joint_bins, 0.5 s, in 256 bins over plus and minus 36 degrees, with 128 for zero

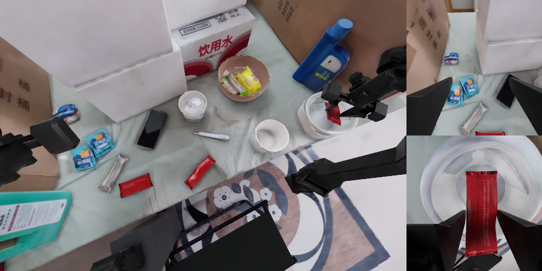R joints -52 95 69 -64 -1 -1, 179 -537 92, 1 0 -100, -78 -63 -1, 47. L joints -1 70 73 -43 0 1, 354 305 287, 77 -2 -64, -2 -100 0, 86. Camera 117 20 594, 30 -12 -95, -37 -93 0

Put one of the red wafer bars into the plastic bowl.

128 135 112 149 129 130 132 128 128 128 128 128 128 255
